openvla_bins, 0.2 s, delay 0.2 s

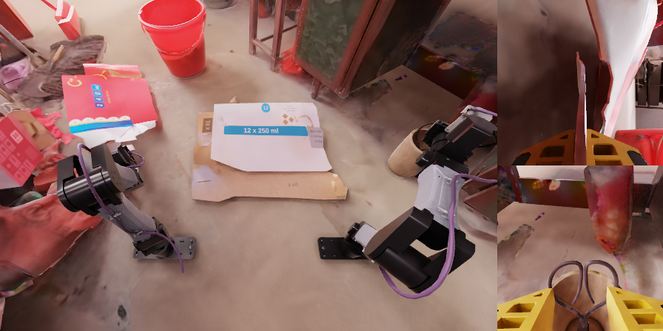R 590 -104 627, 64 -48 60, 75 57 -34, 32. L -511 -52 840, -61 -42 67, -11 -80 -59, 2. Camera 770, -1 -51 -86

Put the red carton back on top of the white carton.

128 128 128 128 128 128 88 128 127 117 129 125 132 0
